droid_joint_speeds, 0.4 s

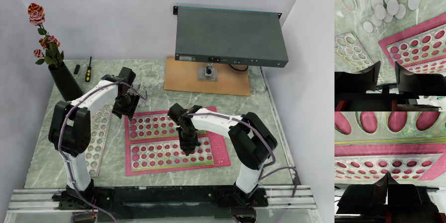R joints 43 103 63 -50 0 38, 190 -101 20, 0 0 -100, 7 -100 0, 0. L joints -21 110 84 -53 0 -4, 344 169 62, 18 -6 -98, -29 -96 1, 44. Camera -170 6 949, 52 -2 -85, -2 -100 1

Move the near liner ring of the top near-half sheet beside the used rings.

[0.00, 0.00, 0.00, 0.00, 0.00, 0.00, 1.00, -0.19, -0.20, -0.28, -0.06, 0.01, -0.13, 0.48]
